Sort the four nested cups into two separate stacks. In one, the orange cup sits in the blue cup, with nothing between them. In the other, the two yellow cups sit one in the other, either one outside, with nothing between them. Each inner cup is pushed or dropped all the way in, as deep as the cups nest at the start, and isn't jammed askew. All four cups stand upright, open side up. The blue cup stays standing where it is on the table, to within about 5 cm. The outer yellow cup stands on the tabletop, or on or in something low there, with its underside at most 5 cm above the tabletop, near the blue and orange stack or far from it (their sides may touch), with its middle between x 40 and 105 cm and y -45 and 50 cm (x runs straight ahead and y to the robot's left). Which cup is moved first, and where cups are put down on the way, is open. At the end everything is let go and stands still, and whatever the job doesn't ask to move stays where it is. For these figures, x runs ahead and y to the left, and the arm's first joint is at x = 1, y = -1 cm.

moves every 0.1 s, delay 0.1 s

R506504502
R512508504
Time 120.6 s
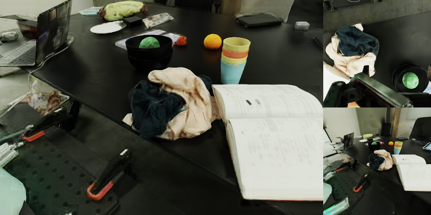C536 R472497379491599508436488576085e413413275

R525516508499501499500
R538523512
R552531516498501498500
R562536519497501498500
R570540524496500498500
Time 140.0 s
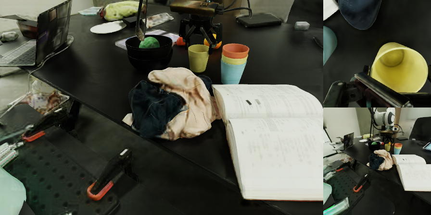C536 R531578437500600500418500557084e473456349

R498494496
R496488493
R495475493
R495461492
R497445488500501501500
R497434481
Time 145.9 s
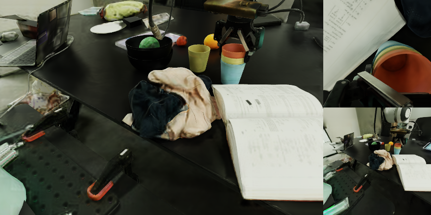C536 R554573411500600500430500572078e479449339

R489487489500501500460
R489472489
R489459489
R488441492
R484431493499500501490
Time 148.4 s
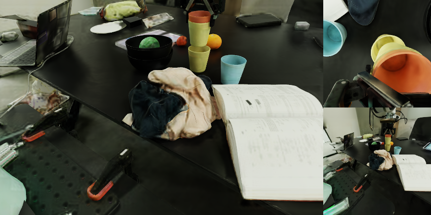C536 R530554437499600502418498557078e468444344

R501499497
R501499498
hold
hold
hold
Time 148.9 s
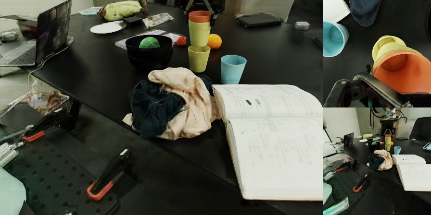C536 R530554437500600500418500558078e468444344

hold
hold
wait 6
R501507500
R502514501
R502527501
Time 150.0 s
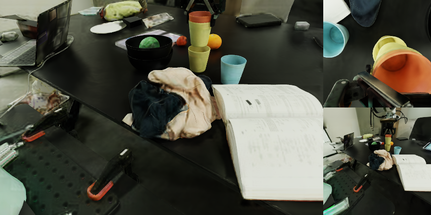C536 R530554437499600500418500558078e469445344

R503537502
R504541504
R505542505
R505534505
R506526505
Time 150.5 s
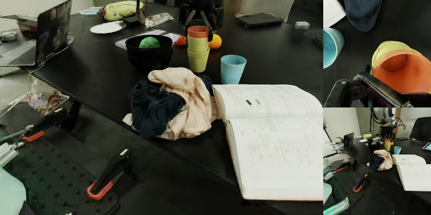C536 R530567436498600498418499558078e471450347

R506516505
R506509505
R506504504
R505502504
R505501503502500498514
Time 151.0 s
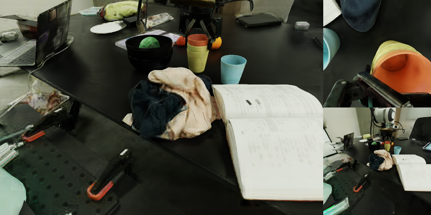C536 R530573436498600498418499558078e472454348

R505501503502500498507
R505501503502500498507
R504501503
R504496501
R503491500
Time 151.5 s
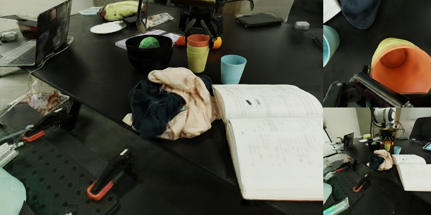C536 R531573437499600500418499558085e472454348

R502489499
R501486498
R500488497
R499490495
R498492494
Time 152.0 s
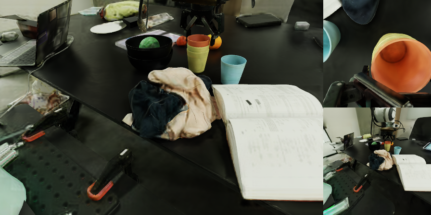C536 R532571439500600501418499558085e472453348

R498494494
R497494494
R498494494
R497493493
R496494491
R495496492
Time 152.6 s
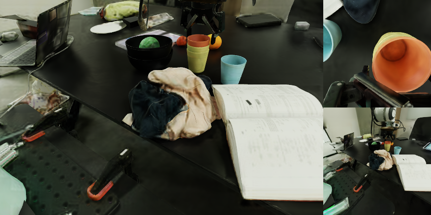C536 R532569439500600501418499558085e472453348

R495498493
R495499494
R495500494
R496500495
R497499497
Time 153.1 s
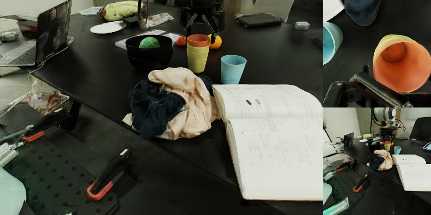C536 R531569437500600500418499558085e472451347

R498499498
hold
hold
hold
hold
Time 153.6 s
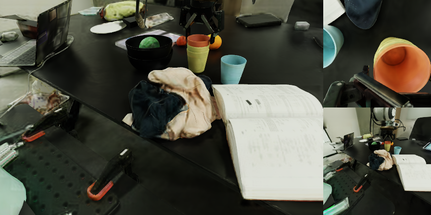C536 R531568436500600500418500558085e471450347

R500501502
R500501502
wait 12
R501501502500500500460
R501501502500500500460
R501501502500500500460
R501501501500500500460
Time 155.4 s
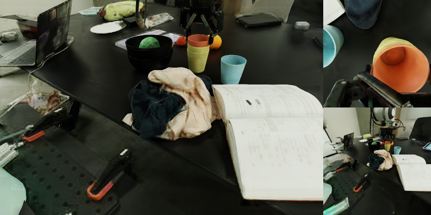C536 R531568437500600500418500557078e471450347

R500494500500500500460
R499487498500500500460
R498473498
R498460497
R500443491
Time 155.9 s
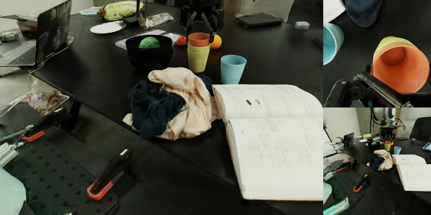C536 R531566437500600500418500557078e471449346

R502432486499502501490
R515443466499505501490
R527458449500509502490
R537479434500511502490
R540493426500512502490
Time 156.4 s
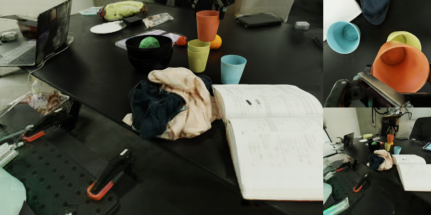C536 R538547431502600500422501562078e469442341

R535505436500511502490
R529511450501509502490
R518516472502506501490
R511518487502503501490
R505517498
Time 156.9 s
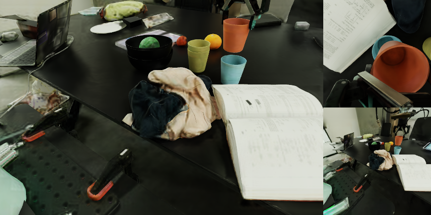C536 R553550411500600498430501572078e473439334

R503515503
R502510503
R502504503
R502501503
R502499503
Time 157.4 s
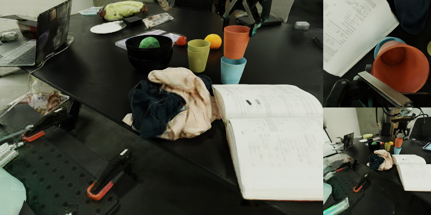C536 R554554410499600498431501572078e475441335

R503500504
R503501504
R503501503
R503501503
R502501502
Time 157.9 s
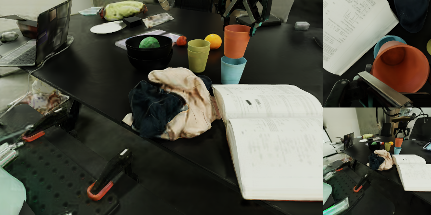C536 R554554411499600499431501572078e475441335

R502501502
R502501501
hold
hold
hold
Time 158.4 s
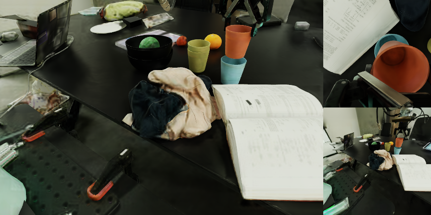C536 R555554411499600499431500572078e475442335

R498500502
R498500501
hold
hold
hold
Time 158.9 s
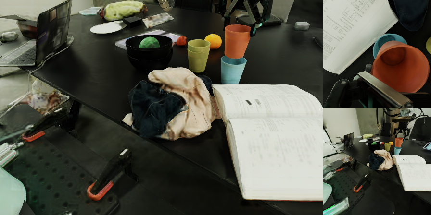C536 R555554412499600500430499572078e475442335

hold
R500507500
R500514501
R500527500
R500537500
R499541499
R499540499
R499532499
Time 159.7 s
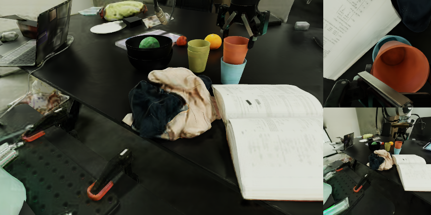C536 R555565412499600500430499572078e478446337

R499524499
R499514499
R500508499
R500503500
hold
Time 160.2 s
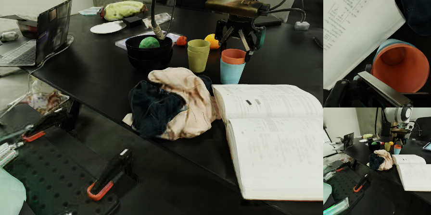C536 R555573412499600500431499572078e479450339

hold
hold
R501500501
R502500501
R502500501
R501500501
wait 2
R501501501500501499514
R501501501500501499507
R501500500500501499507
R500500500
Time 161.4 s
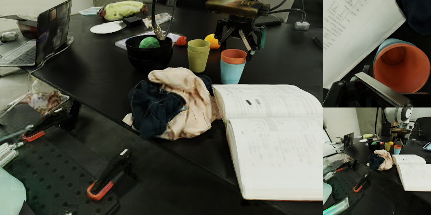C536 R555573412499600500431499572084e480450339

R500495500
R500490500
R499480499
R498470498
R496457496
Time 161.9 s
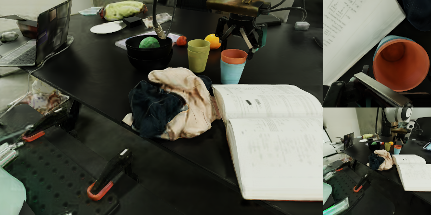C536 R556572413500600502431499572085e479450339

R494447494
R493448493497500502500
R492452492497500502500
R491465492497500502500
R491476492
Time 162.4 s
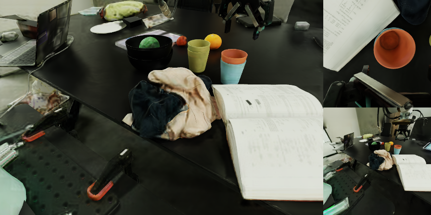C536 R557556414501600502431499572085e477444336

R491486492
R492492493
R492494493
R492495493
R492494493
R492493493
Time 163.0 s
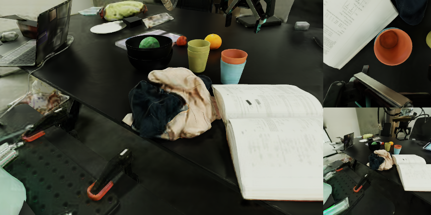C536 R557553413501600501431499572085e476442335

R494492494
R495493496
R496495496
R497497496
R497498496
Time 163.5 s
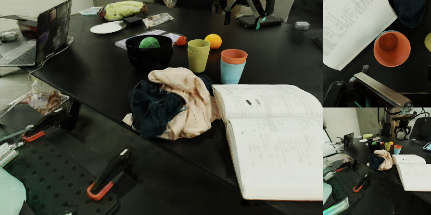C536 R556551413500600501431499572085e475442335

R497498496
R497498496
R498499497
R498499497
R499500497
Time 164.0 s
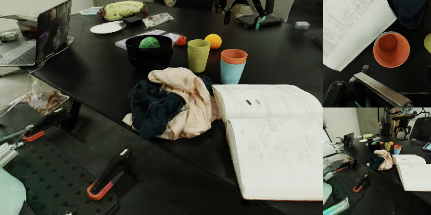C536 R555551413499600500431499572085e475441335

R499501497
R500501498
hold
hold
R502500500
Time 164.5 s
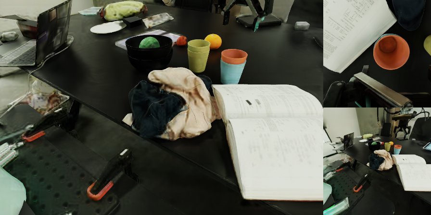C536 R554551412499600500431499572085e475441335

hold
hold
hold
hold
hold
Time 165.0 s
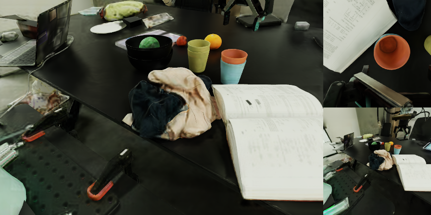C536 R555551412499600499431500572085e475441335

hold
hold
hold
hold
hold
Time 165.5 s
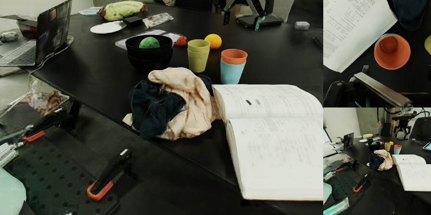C536 R555551412499600499431500572085e475441335

done
